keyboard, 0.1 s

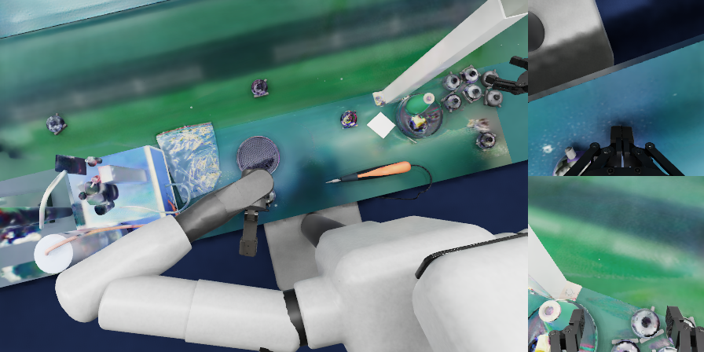R 582 636 296, -49 59 65, 81 3 58, 72. L -29 826 -50, -2 98 -21, -99 0 12, 1. Camera 835, 0 100 6, 100 0 0

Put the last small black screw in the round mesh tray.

L> r6 x1
